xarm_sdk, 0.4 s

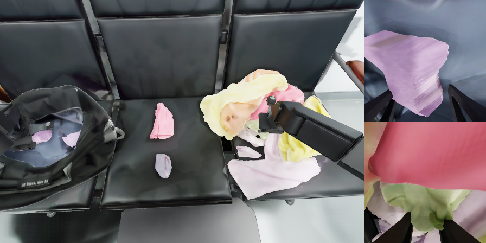R 528 -312 52, 9 -1 -100, -10 -99 0, 32. L 499 653 36, 5 33 -94, -91 -37 -18, 71. Base. Camera 219 24 647, 51 0 -86, 0 -100 0
right.set_servo_cartesian([527.8, -312.3, 52.2, 179.8, -5.4, -5.8])
right.set_gripper_position(275)
left.set_servo_cartesian([499.2, 653.0, 35.6, -169.1, 16.4, -64.8])
left.set_gripper_position(601)
base.move(0.0, 0.0, 0.0)

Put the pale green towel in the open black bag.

right.set_servo_cartesian([513.6, -302.7, 54.4, 179.6, -4.0, -6.9])
right.set_gripper_position(0)
left.set_servo_cartesian([493.1, 661.3, 64.8, -169.1, 18.2, -62.4])
left.set_gripper_position(633)
base.move(0.1, -0.1, -0.1)
